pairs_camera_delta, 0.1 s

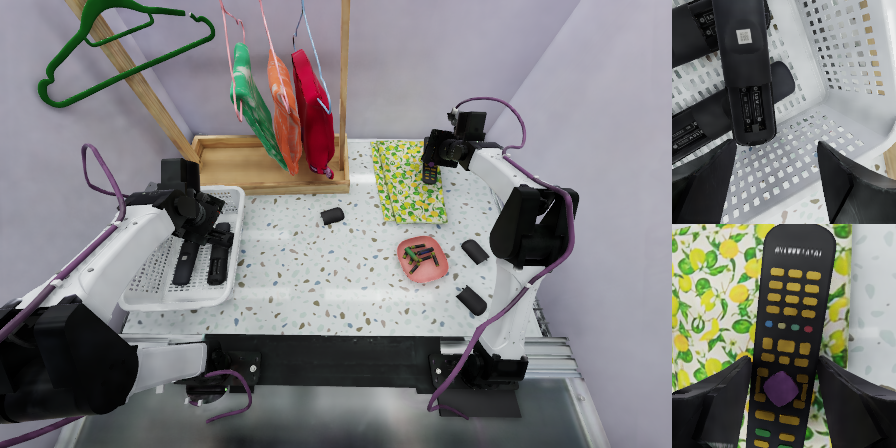R 323 -221 827, -6 -35 94, 99 13 11, 52. L -337 -2 662, -38 6 92, 35 -92 20, 69. Camera 703, 0 -47 -88

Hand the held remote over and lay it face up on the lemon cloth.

R: position x=+15 y=+9 z=+15 rotation rx=-3.7 ry=+5.8 rz=-4.7 grip=-40 | L: position x=-27 y=+5 z=+9 rotation rx=-6.8 ry=-6.5 rz=+0.0 grip=-1
